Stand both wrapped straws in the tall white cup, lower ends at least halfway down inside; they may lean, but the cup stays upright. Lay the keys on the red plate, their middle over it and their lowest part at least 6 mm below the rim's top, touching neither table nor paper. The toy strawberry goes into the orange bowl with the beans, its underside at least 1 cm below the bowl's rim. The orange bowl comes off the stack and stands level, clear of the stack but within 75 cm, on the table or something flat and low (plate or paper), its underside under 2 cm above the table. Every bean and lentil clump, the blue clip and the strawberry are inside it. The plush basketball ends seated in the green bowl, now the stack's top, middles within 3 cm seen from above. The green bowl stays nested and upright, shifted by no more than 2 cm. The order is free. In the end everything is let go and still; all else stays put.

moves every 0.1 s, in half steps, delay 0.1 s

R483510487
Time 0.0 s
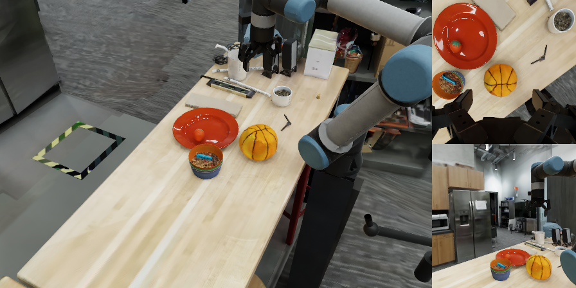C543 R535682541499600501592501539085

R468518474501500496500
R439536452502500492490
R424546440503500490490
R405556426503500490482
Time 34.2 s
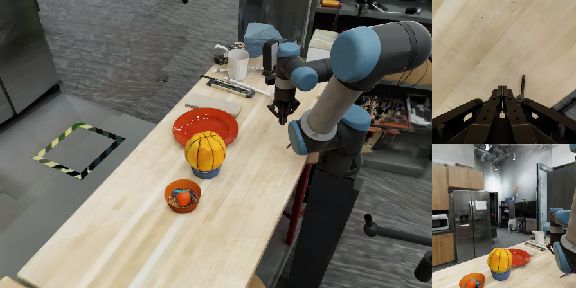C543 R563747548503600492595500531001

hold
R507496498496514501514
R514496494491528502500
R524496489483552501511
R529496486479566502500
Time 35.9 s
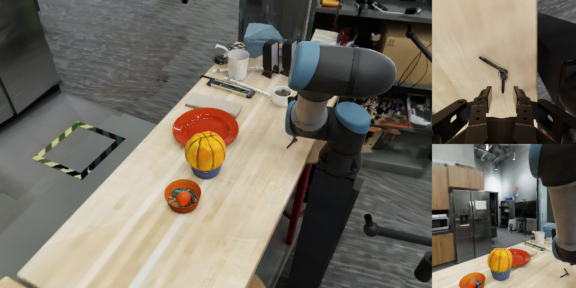C543 R576745542479593469580497439032

R496520493
R492538485
R490554478499502502500
R488556478
R491544483500504500500
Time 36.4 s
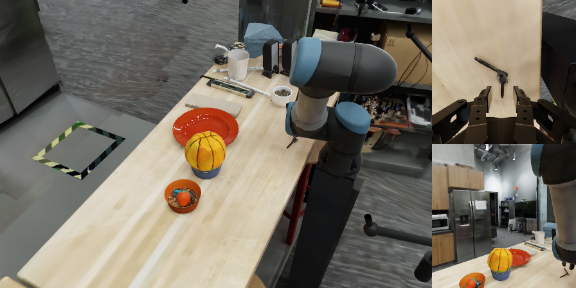C543 R575752539479593469579498439032

R493530489
R495518494
R495516494
R497508495
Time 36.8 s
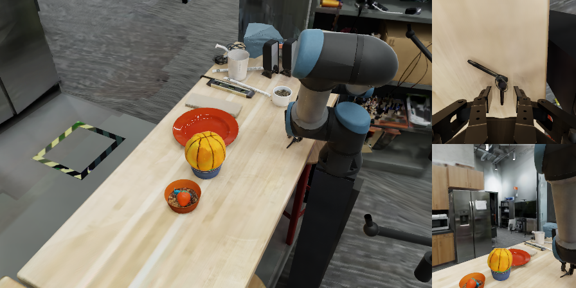C543 R574757537479593470578498438032

R499504498
hold
hold
hold
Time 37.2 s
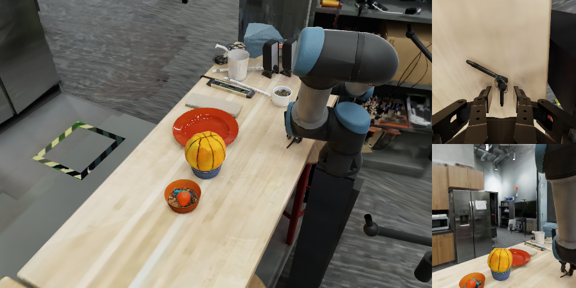C543 R574758537479593470578498438032

hold
R501502502
R505502506
R505502506
R503500503
R501500502500500500468
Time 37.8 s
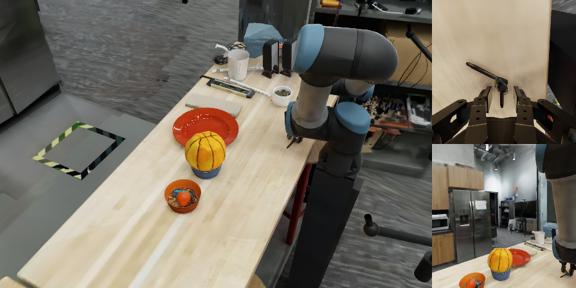C543 R574759537478593469578498438032

R501500502500500500468
R501500502500500500469
R503498503500500500484
R499482502500500500487
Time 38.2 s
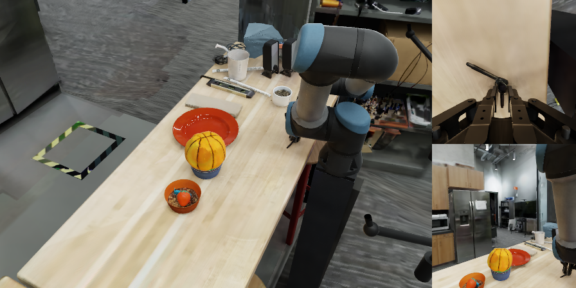C543 R574759537478593469578497438013

R497468503500500500487
R481442509500498500487
R467428513
R422434516
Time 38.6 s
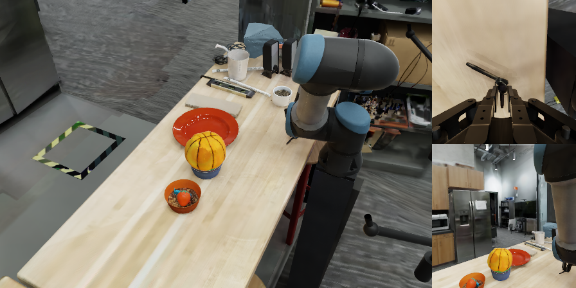C543 R572752538478592468579497438013

R388452519
R357478516
R353490516
R349500515
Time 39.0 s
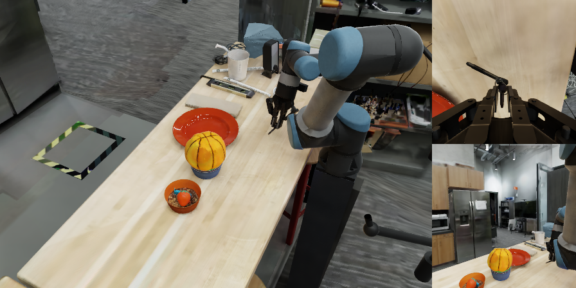C543 R552744541479592469579497438013

R349498517
R347498517
R349498515
R349500515
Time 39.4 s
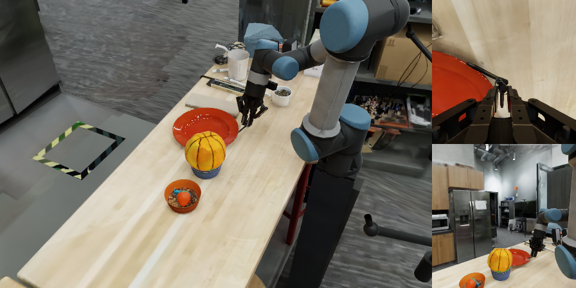C543 R524744543479592469579497438013

R349500515
R360508514
R375514513
R416530508
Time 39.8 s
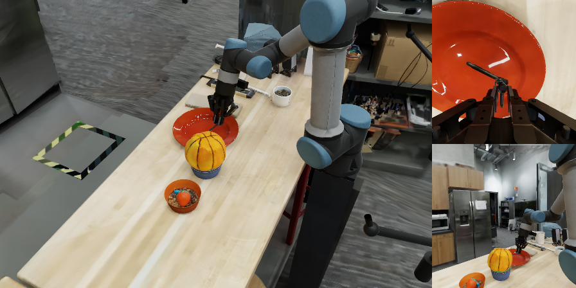C543 R498745546479593469579497438013

R448538505
R483528501
R491510502
hold
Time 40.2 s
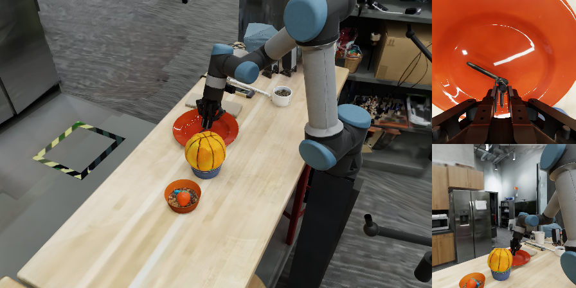C543 R490750547479593469579497438013

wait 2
R499516504
R500530506
R499536502
R499528496
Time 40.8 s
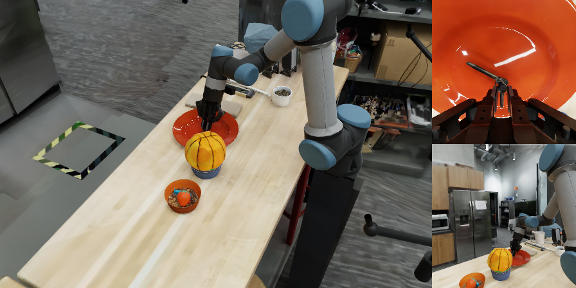C543 R489753548479593469579497438013

R499516496500500500516
R501508498500500500516
R502504499501500498516
R502504499501500498509
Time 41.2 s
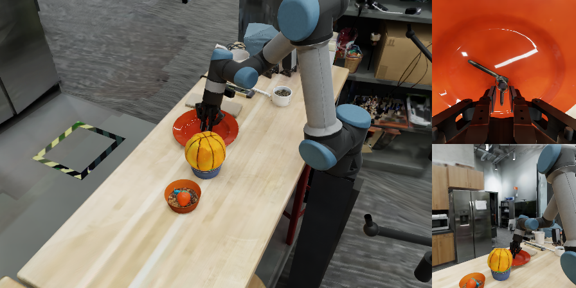C543 R489756547478593469579498438025

hold
hold
hold
R501474498501504498500
R501448498503506497500
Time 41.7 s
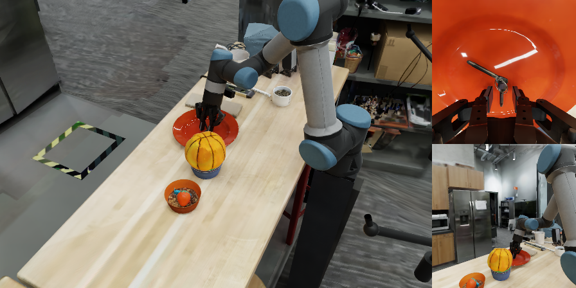C543 R489756547479593469579497438029

R501412523508514486500
R502398549513522477500
R504420604517528472500
R505456637518528474500
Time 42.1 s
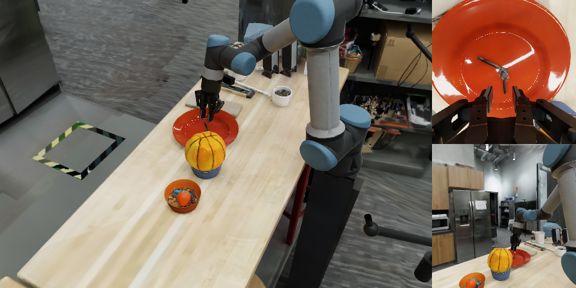C543 R490742553486596476571493430029

R507484663518526474500
R508486661516526474500
R507488663516528474500
R507490663516528474500
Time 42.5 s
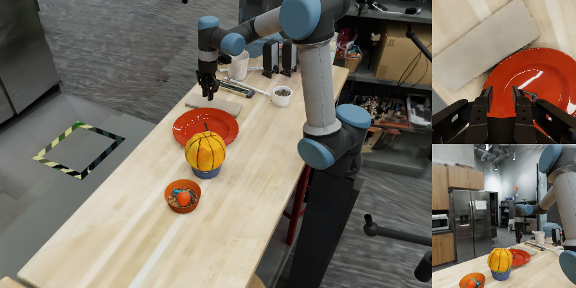C543 R491738581499599488557490419029

R507490663516528474500
R509490664514526473500
R509490664516526474500
R509490664516526474500
